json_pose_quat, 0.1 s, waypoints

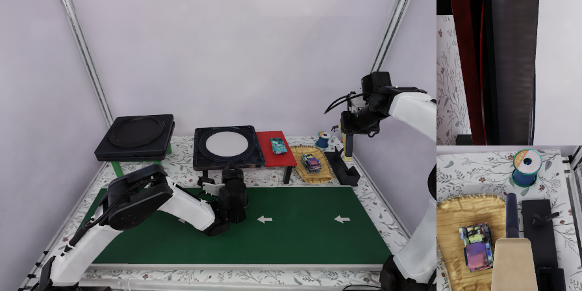R 454 -424 236, 63 -5 -77, -7 -100 1, 21. L 364 -20 136, 100 7 1, -1 -2 100, 41. Camera -200 -4 667, 80 3 -60, 2 -100 -2
{"right": {"position": [0.454, -0.424, 0.236], "rotation": [0.017, 0.940, -0.029, 0.338], "gripper": 0.021}, "left": {"position": [0.364, -0.020, 0.136], "rotation": [0.482, 0.483, 0.509, 0.524], "gripper": 0.041}}

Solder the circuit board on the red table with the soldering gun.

{"right": {"position": [0.485, -0.473, 0.235], "rotation": [0.005, 0.931, -0.012, 0.365], "gripper": 0.000}, "left": {"position": [0.364, -0.020, 0.137], "rotation": [0.485, 0.485, 0.507, 0.522], "gripper": 0.042}}
